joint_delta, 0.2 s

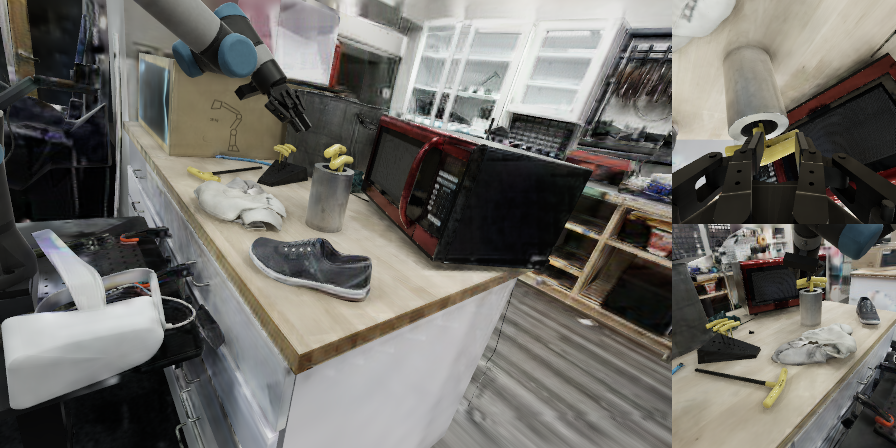R joints -174 -82 111 -152 -123 -120, 596 58 234, 51 -50 -70, 83 50 25, 29. Camera 136 -660 325, 62 69 -37, 78 -60 19

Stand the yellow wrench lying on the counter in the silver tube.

R528523527444554683501
